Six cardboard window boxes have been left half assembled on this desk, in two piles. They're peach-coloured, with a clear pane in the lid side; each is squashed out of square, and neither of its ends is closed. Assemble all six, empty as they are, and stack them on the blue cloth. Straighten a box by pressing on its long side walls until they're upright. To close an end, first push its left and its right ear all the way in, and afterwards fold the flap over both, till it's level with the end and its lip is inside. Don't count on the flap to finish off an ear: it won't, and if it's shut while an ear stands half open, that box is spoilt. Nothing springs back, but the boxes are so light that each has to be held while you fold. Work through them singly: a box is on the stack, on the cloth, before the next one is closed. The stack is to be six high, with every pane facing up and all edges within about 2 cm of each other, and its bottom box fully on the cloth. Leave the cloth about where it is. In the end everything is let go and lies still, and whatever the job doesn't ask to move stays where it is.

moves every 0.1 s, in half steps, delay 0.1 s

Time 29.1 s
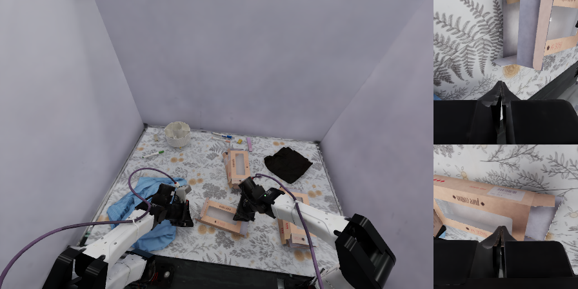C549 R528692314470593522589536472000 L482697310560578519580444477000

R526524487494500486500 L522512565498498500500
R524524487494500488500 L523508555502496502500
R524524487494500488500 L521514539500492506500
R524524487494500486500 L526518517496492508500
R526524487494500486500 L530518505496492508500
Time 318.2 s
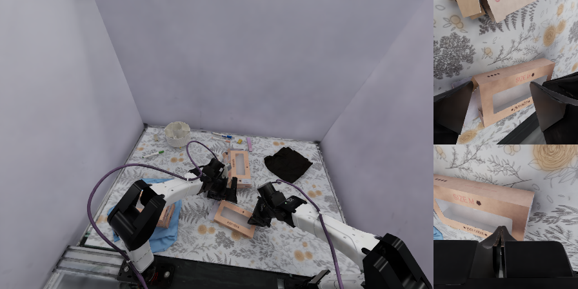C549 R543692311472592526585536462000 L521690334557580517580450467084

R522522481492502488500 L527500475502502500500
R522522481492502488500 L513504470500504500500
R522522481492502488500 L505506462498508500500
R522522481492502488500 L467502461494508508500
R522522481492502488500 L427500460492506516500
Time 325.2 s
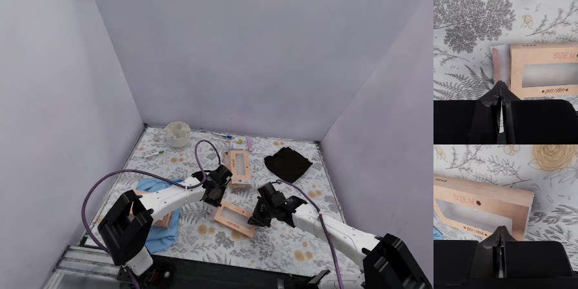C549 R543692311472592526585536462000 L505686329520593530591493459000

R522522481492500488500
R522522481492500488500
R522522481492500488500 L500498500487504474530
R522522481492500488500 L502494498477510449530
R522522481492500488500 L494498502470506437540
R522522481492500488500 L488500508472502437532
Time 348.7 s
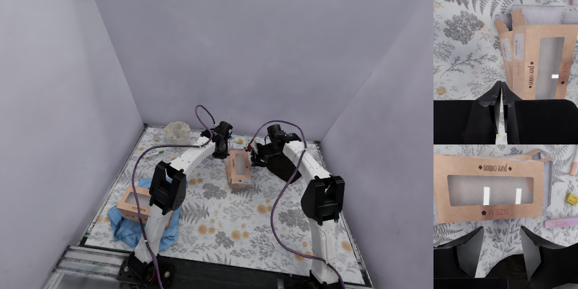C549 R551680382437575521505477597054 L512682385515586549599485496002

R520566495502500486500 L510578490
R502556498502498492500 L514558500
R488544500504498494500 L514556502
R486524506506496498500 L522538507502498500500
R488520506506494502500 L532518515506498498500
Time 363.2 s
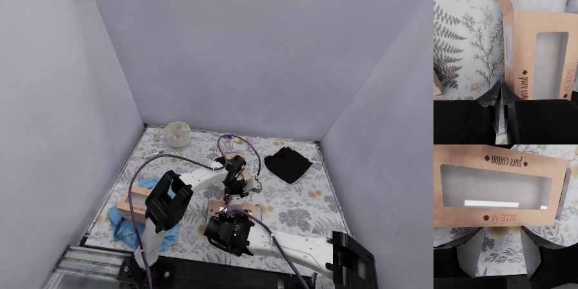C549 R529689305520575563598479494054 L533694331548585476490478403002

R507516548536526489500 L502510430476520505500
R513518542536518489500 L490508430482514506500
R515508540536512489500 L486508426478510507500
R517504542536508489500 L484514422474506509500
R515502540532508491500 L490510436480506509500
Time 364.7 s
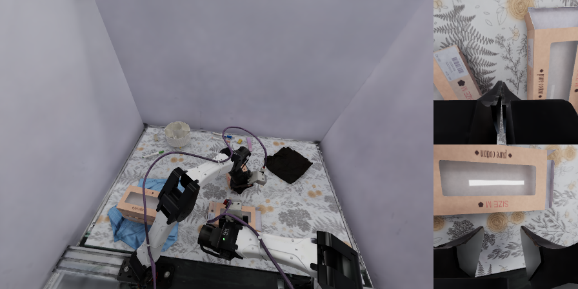C549 R530687301527573563596476487054 L539688343551584480483487402000

R498488500506502496500 L487496480492500508500
R496488500506502498500 L492496486494500506500
R494488502506502498500 L494494488494500504500
R494492502506502498500 L496494490
R500496504506500498500 L502494494
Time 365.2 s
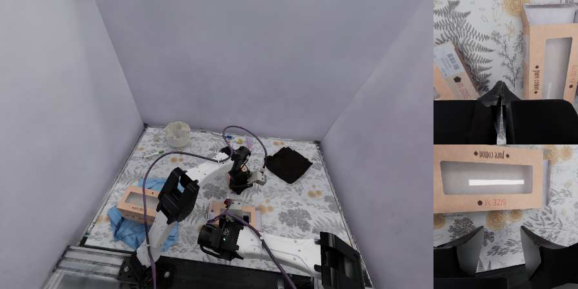C549 R529685300527573563596477486054 L537688341548585478483484403000

R504502504506500496500 L504492498
R506504506504500496500 L506494498
R506504506504500496500 L504496498
R506506506 L504498498
R504506504
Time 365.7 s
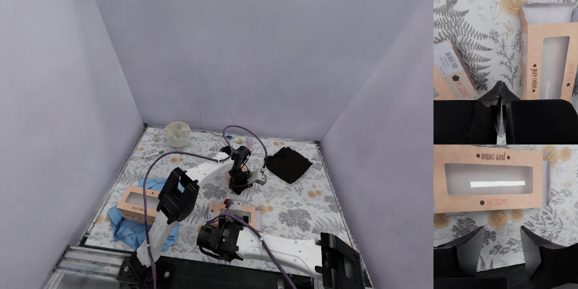C549 R529684300527571565596477485054 L537688341548585477484483403000

R504506502
R504506500
R504504500
R502504500
R502504500
hold
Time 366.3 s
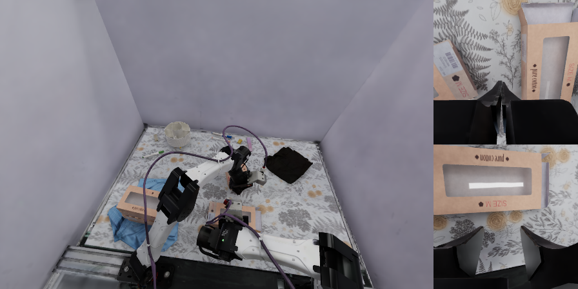C549 R529685300528571565596476485054 L537688341548585477484483403000

hold
hold
hold
hold
hold
hold
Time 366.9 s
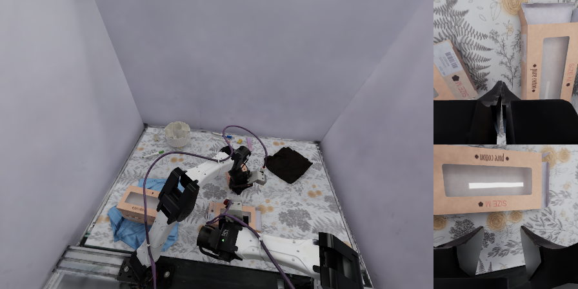C549 R529685300528571565596476485054 L537688341548585478484483403000

hold
R498502496488496506460 L506482502496480496500
R494504492478492513460 L510464504490458492500
R494498492469488523460 L488464496486436492500
R492486494463488533484 L462462487486424494500
R494474504459486547491 L433462480484410494500
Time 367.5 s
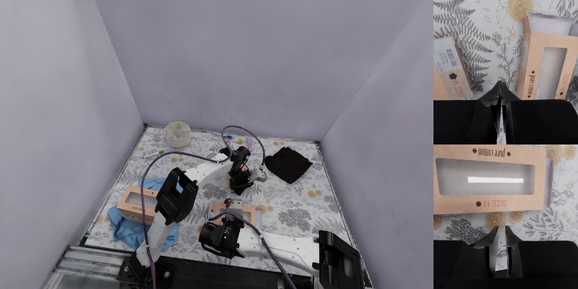C549 R532687301523579557597479490000 L534687337552583483510474404000

R494472512457484555500 L420462486486398492500
R501480522456482561500 L404478485484384494500
R501482530456480565500 L393490479482378494500
R501484536460480567500 L391498477482378494500
R499480540464480567500 L389500479484380494500
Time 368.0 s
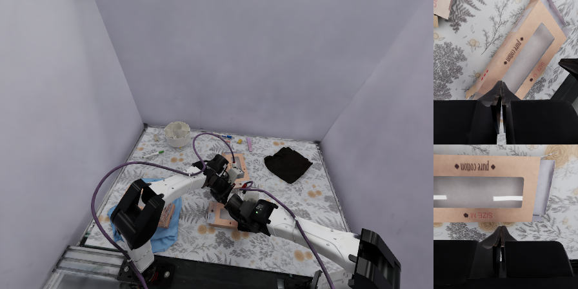C549 R540687308502593537599502489000 L514686327556583503560462429000

R493476546472482565500 L398502485486390494500
R485474552478484563500 L402506487488400496500
R485492536479486553500 L418512492492416496500
R486512518479486545500 L428520496496428498500
R476504507487486534500 L450532501496448502500
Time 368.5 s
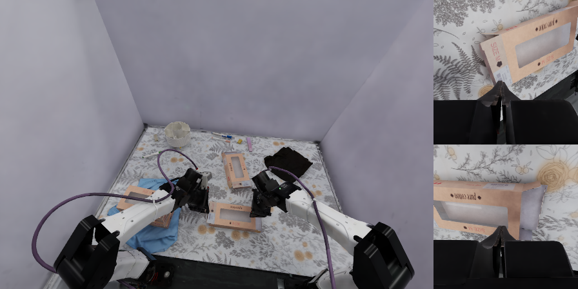C549 R546689317479596521596524484000 L496686319551582525585454475000

R470488503493488528500 L464540505494464506500
R468478503499490522500 L478532511498478508500
R470476505501492520500 L482526512500484508500
R472478507502492518500 L482520512502488508500
R474478507502494516500 L484520510502492508500
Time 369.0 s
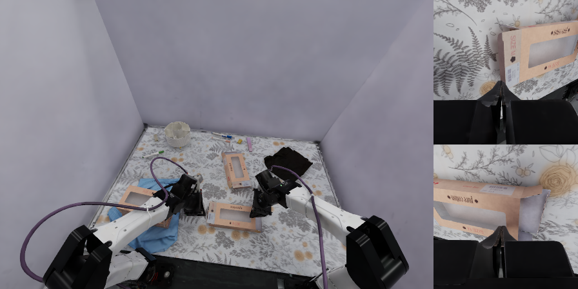C549 R545690317473595516594529485000 L493688318548583528588453488000

R474478507504494516500 L482520508502492508500
R474480509504494516500 L482520508504494508500
R476480509504494514500 L484518506504494508500
R482482508504494512500 L488510506502496506500
R488484506504496508500 L496504506
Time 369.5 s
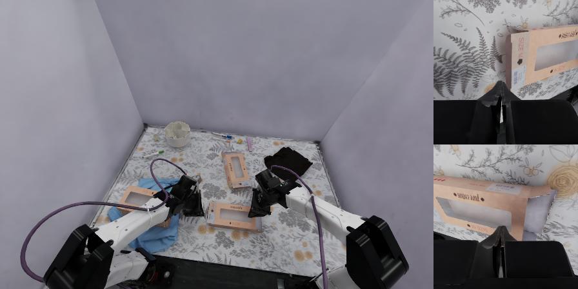C549 R543689317468594516593534487000 L491691319545584530589457490000

R492488508 L498500504
R498490506
R500492504 L502496502
R502496502 L502496500
R502496502 L502496500
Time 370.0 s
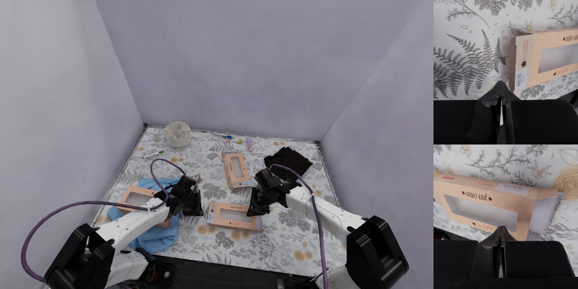C549 R542688317466593516593536488000 L491691319543585530590457490000

R502496502 L502496500
R502496500 L502496500
L502496500
L502496500
L502496500
L502496500
R502504500 L502496500
hold
L502496500
R500516502 L510516512500502494500
R498528506500498500500 L517538526500502492500
R502538504498498498500 L535542523498502482500
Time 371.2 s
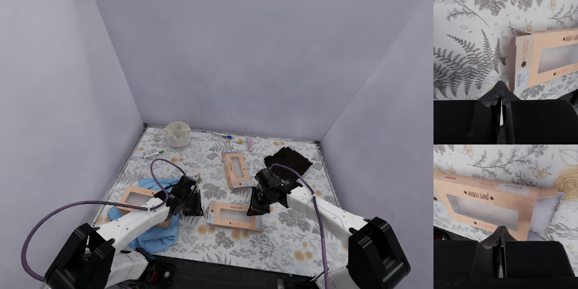C549 R542687318465592518592537489000 L491693321544585530590456491000

R508548496494498494500 L548538513495504476500
R518556486490500488500 L548524495495504476500
R525560477488500484500 L544520485493502478500
R525548477490500486500 L532498491498498490500
R521534479494500490500 L524478499502494502500
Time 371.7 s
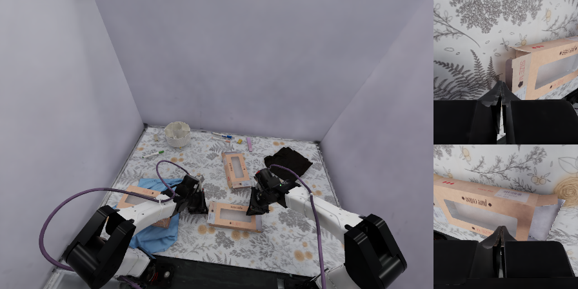C549 R542690318467593518593535489000 L497697323552581528585448491000

R519532479492500490500 L522466499504494510500
R519536479492500490500 L520454505506494516500
R518532484492500492500 L520458503506494518500
R516530482492500492500 L514470498503494522500
R516530482492500492500 L520478491501496520500
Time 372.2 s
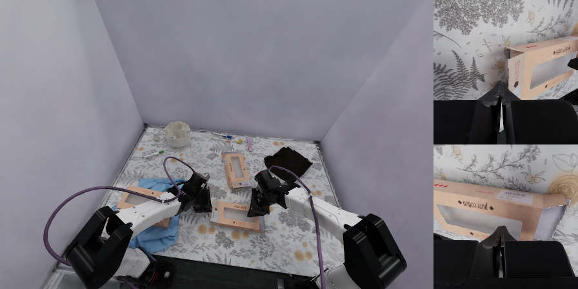C549 R543691318468593517593534489000 L502691324544584531590457490000

R516530482492500494500 L526480491500498518500
R514530482492500494500 L538482483496508504500
R514530482492500494500 L545482477494518494500
R514526484492500492500 L515476524497512476500
R514522484492500492500 L488468570499506460500
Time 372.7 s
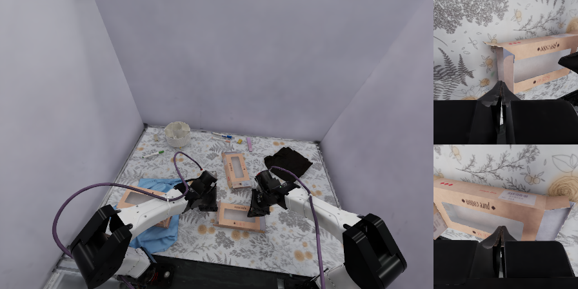C549 R543692318468593517593535489000 L507687322544585528590459485000

R514522484492500492500 L477494607499496464500
R514522484492500492500 L479524625499488474500
R514522484492500492500 L506528578500498486500
R514522484492500492500 L519514538502506490500
R514522484492500492500 L518490512506508490500
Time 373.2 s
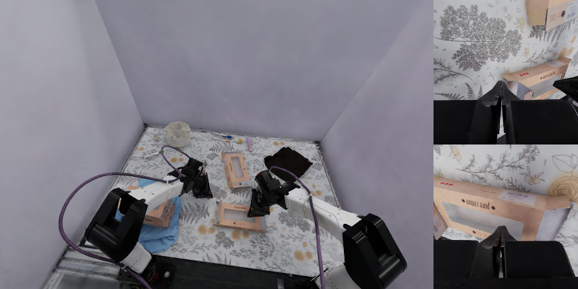C549 R543692318468593517593535489000 L501692339551581528585448496000

R514522484492500492500 L516482512508506492500
R514522484492500492500 L512486510508504494500
R514522484492500492500 L510488508506504494500
R514522484492500492500 L508490508506504496500
R514522484492500492500 L506492504
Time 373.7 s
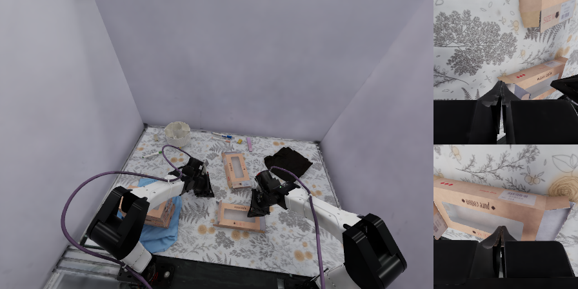C549 R543692318468593517593535489000 L503690340555579529583445492000

R514522484492500492500 L502494504
R514522484492500492500 L500498500
R514522484492500492500
R514522484492500492500
R514522484492500492500
R516522486492500492500 L520520505502496502500
R520520487492500492500 L542542513504492504500
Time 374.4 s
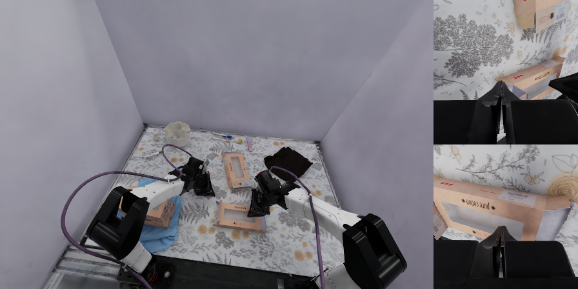C549 R543692318467593517593535489000 L503689341555578530583444491000

R520520487492500492500 L532568497498492506500
R520522487492500492500 L513592474490490510500
R520522487494500492500 L491568462492490508500
R520520487494498490500 L483542452494490506500
R520522487494498490500 L485522452498490504500
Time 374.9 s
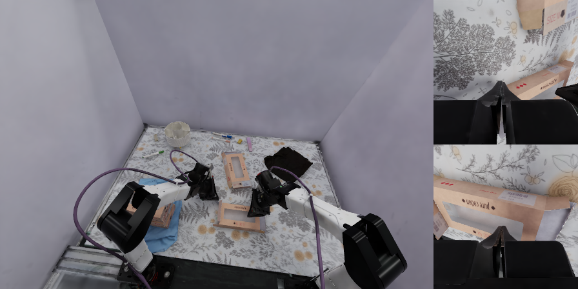C549 R543692318466593517593536489000 L507699338554579529584446493000

R520522487494498488500 L489510448500492504500
R520522487494498490500 L495506454502492504500
R520520487494498490500 L499512458500492504500
R520522487494498488500 L509514472498492504500
R520522487494498488500 L520514481498492504500
